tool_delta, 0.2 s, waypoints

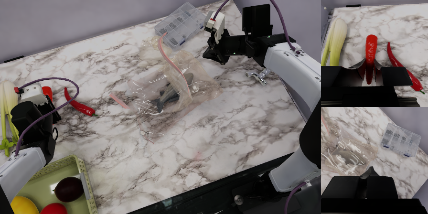R 149 609 402, -72 58 37, 43 -4 90, 0. L -418 701 240, -39 48 79, 92 12 38, 25. Camera 743, -1 95 33, 100 1 0

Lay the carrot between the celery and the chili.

R496491501505498505500 L496491520507504495475
